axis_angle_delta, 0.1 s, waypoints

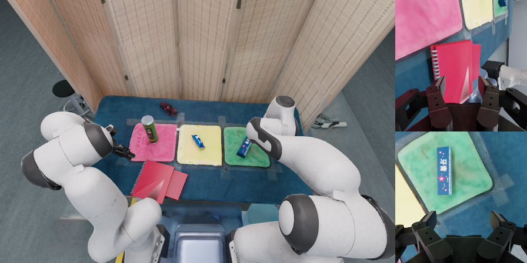R 453 -290 249, 7 -3 -100, -44 -90 0, 80. L 370 384 134, -19 -78 -60, -16 -58 80, 50. Camera -87 17 1123, 55 2 -84, 7 -100 2

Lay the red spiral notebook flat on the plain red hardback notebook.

right position: 0.0 0.0 0.0; rotation: -0.32 0.21 -0.93 0.3
left position: 0.2 0.1 -0.2; rotation: -0.77 0.64 0.01 1.6; gripper: 5.0
